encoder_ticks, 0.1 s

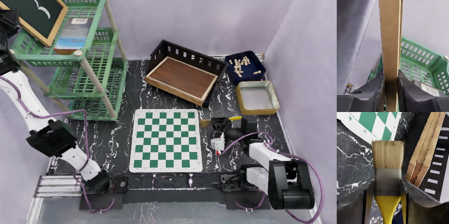R joints 0 63 11 10 -52 -112, 259 -191 74, 46 79 -41, 38 24 89, 37. L joints 38 105 128 -13 30 -31, 445 534 538, 97 14 18, 5 -90 43, 15. Camera -183 15 948, 50 1 -86, -1 -100 -2
2054,2760,2170,2162,1457,778,37,2476,3238,3510,1901,2384,1694,15

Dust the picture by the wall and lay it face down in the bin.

2054,2760,2170,2162,1457,778,0,2495,3241,3498,2007,2458,1642,0
